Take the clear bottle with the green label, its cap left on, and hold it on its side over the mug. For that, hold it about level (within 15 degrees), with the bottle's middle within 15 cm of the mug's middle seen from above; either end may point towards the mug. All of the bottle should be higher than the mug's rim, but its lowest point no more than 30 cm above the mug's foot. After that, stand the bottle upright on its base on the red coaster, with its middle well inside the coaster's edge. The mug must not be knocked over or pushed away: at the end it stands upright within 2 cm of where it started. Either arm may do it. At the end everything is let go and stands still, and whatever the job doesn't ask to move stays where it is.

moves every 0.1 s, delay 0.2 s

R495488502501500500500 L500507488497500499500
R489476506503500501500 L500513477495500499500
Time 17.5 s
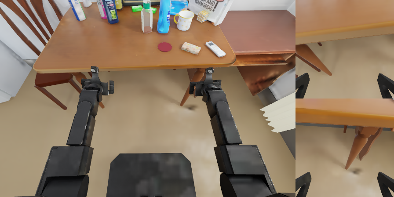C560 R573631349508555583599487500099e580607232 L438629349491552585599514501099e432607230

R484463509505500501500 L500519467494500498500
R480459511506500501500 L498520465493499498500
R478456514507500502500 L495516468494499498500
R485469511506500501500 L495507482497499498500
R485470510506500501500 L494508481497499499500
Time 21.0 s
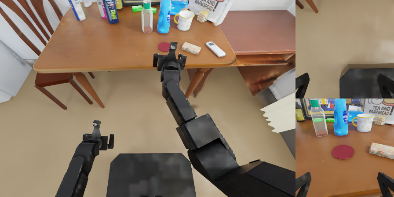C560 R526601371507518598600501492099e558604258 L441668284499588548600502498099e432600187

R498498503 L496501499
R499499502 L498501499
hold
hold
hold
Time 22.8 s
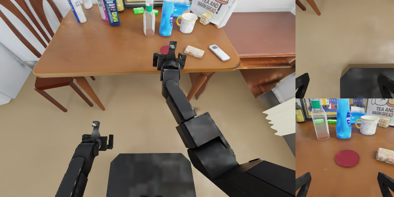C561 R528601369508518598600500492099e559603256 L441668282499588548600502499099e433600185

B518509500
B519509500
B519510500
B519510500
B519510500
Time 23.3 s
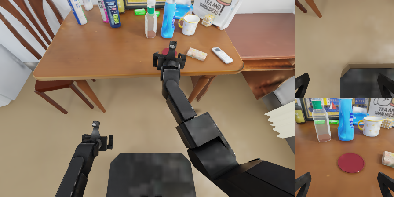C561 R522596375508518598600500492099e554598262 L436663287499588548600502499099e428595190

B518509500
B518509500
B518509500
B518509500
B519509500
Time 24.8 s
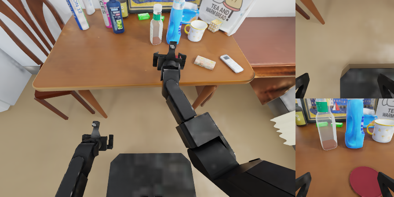C561 R528600371509518598600500491099e558602257 L440667284499588548600502498099e431599188

B519509500
B519509500
B518509500
B518509500
B518509500
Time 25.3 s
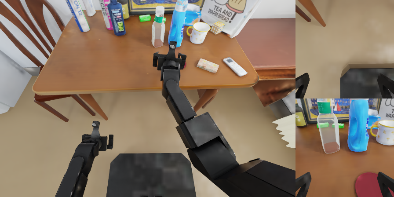C561 R527600368509518598600500491099e558603255 L440667281499588548600502498099e431599184

B518509500
B519509500
B519509500
B519510500
B519510500
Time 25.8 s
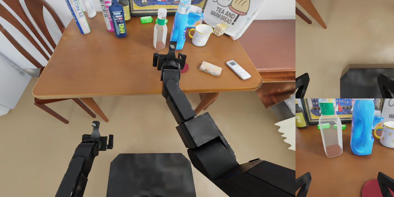C560 R524599371507518598600500493099e556601258 L437666282498588548600502499099e430598186

B519510500
B519509500
B519509500
B518509500
B518509500
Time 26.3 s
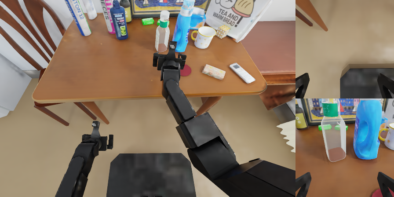C561 R525599370509518598600500491099e555602256 L437666283499588548600502498099e428598187

B518509500
B518509500
B519509500
B519509500
B519509500
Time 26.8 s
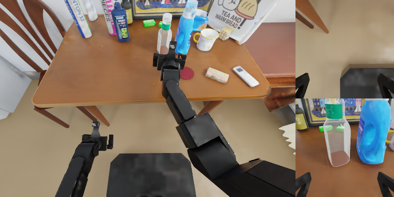C560 R521599369508518598600500492099e553601256 L434666281499588548600502499099e427598185

B519509500
B518510500
B514507500
B509505500
B505503500
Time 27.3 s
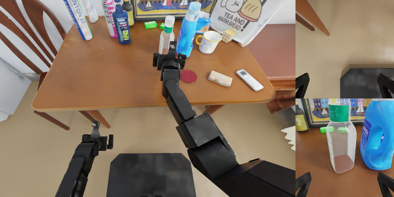C560 R528595375507518598600500493099e560598261 L442662286498588548600502499099e435594189

hold
hold
hold
R499502512500499500492
R499505524500499499492
R501506535500500499495
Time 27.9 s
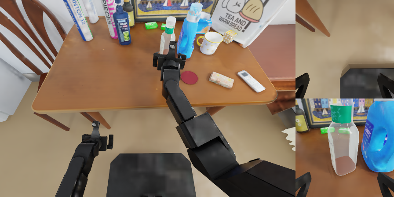C560 R526604370508518598600500491097e557605258 L439671283499588548600502498099e431603186

R502508536
R501510532e500481532
R500509519e504486522
R499505515499499497500
R503506515
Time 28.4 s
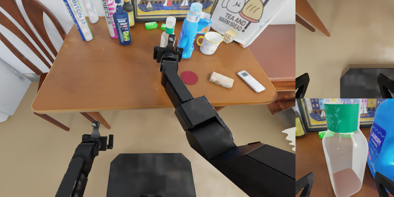C560 R526605385508517598600502491091e556599270 L439671283499588548600502498099e431603186

R505506517
R504503514
R503503510
R503503508e504491511
R502502508e504490512
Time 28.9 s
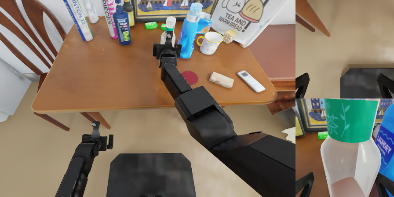C560 R526606392508516598600498492091e556594277 L439671283499588548600502498099e431603186

R499499509
R504501509
R504504507
R502503503499500500492
R501501501499500501492
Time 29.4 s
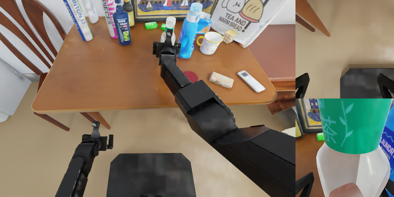C560 R526607396508516598600499492091e556591281 L439671283499588548600502498099e431603186

R500499500500500501485
R500499500500500501485
R500499500500500501485
R500499500500500500485
R500499500500500500492
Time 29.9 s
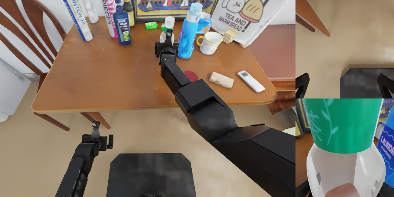C560 R527607396508517598600499492070e556590282 L439671283499588548600502498099e431603186

R500499500500500500492
R500499500500500500492
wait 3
R500486499
R499472498
R498453490
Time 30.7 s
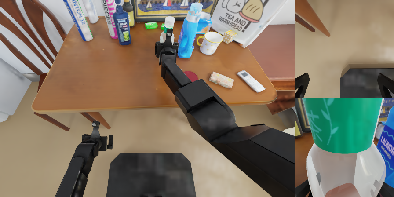C560 R526607396508518598600500492070e557590282 L439671283499588548600502498099e431603186

R494440482503498499490
R487442468505496499490
R484453457505495498490
R485474453502495498490e519513482
R489482457502496498490e518511483
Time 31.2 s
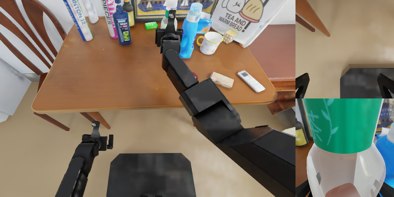C560 R525586389507520598600497493070e561591280 L439671283499588548600502498099e431603186

R491485461503496496490
R493491473502497499490
R506493476501498496490
R522491477501500492490
R529489473502500491490
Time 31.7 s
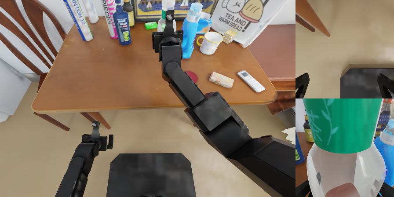C560 R521580372503519598600492498070e568596273 L439671283499588548600502498099e431603186

R531492481500501492490
R532492489500501493490
R537491495501502492490
R526493496501501494490
R526493500501502495490
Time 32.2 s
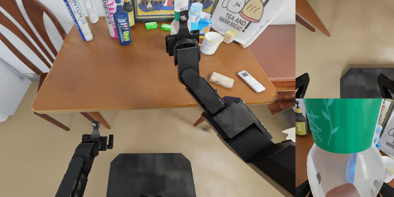C560 R535576365508519598597477497070e582595269 L439671283499588548600502498099e431603186

R530493502501502494490
R538493503500503493490
R532492503501503495490
R527490505501502495490
R529490507501502494490
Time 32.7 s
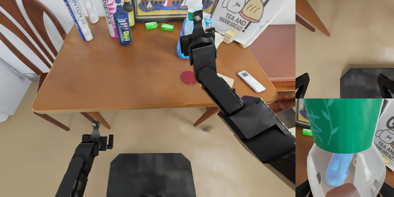C560 R550576365514520597594466493070e594591267 L439671283499588548600502498099e431603186

R539489509501503492490e521488497
R533491507500503494490
R530494509499503494490
R531496511499502491490
R543496514499503489490
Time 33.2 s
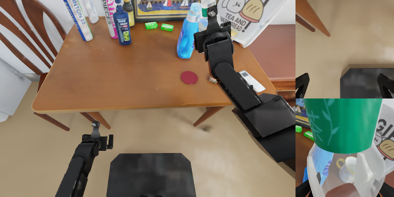C560 R563573368518519597590457492070e602586266 L439671283499588548600502498099e431603186

R533497510499503492490
R530497511498503491490
R531497513498501489490
R538497515498502487490
R543500516497503485490
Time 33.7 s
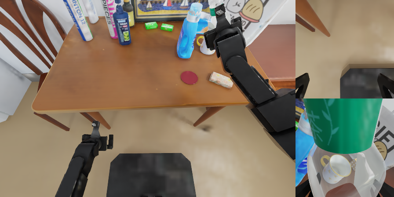C560 R575573372522519596583445492070e609581266 L439671283499588548600502498099e431603186

R538502518496501484490
R531502515496501488490
R534501515496502487490
R534502517496501484490
R528502514497501487490
